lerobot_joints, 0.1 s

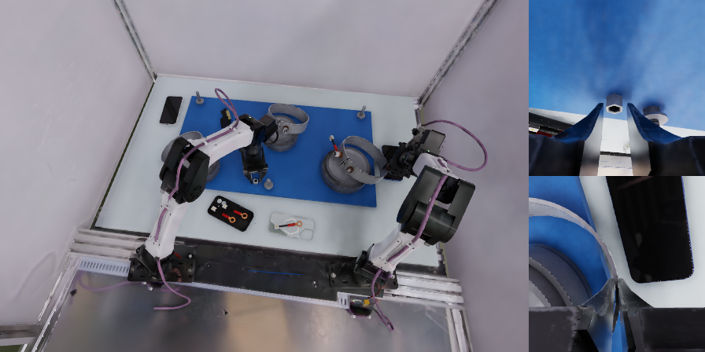R joints -28 99 57 -17 -18 5, 362 -428 56, 58 4 -81, -36 -88 -30, 5. L joints -38 133 108 -66 0 -48, 318 31 32, 0 0 -100, 18 -98 0, 24. Camera -149 -25 937, 47 3 -88, 3 -100 -1
{"right_j1.pos": -27.9, "right_j2.pos": 98.9, "right_j3.pos": 57.4, "right_j4.pos": -16.8, "right_j5.pos": -17.6, "right_j6.pos": 5.2, "right_grip.pos": 6, "left_j1.pos": -38.0, "left_j2.pos": 133.2, "left_j3.pos": 107.8, "left_j4.pos": -65.7, "left_j5.pos": -0.2, "left_j6.pos": -47.6, "left_grip.pos": 27}

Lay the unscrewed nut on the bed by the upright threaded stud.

{"right_j1.pos": -27.9, "right_j2.pos": 98.8, "right_j3.pos": 57.4, "right_j4.pos": -16.8, "right_j5.pos": -17.6, "right_j6.pos": 5.1, "right_grip.pos": 0, "left_j1.pos": -37.9, "left_j2.pos": 133.3, "left_j3.pos": 109.5, "left_j4.pos": -67.3, "left_j5.pos": 0.2, "left_j6.pos": -47.3, "left_grip.pos": 26}
